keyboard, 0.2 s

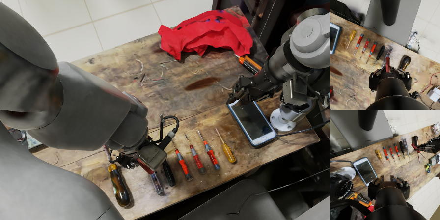R 174 819 374, -37 93 0, -93 -37 0, 25. L -63 873 236, 5 100 1, -65 4 -75, 16. Camera 941, 0 92 40, 100 0 0

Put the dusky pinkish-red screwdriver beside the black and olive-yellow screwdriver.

L> a2 f11 s21 k5 e14 l2 x16
